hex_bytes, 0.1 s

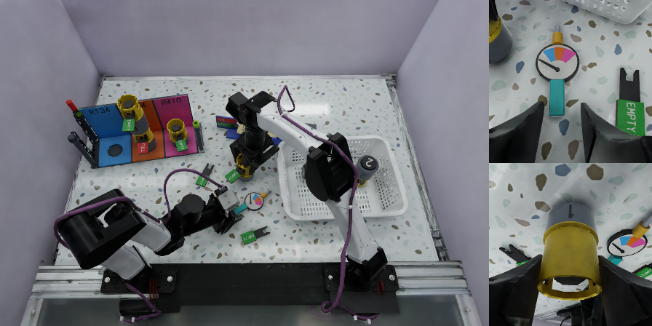R 6 897 495, 0 100 -1, 69 -1 -72, 56. L -25 931 356, 80 37 47, 51 0 -86, 43. Camera 967, 0 87 49, 100 0 0

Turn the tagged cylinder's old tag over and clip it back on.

8008008008008008008258877A97D184A83D7E57BB
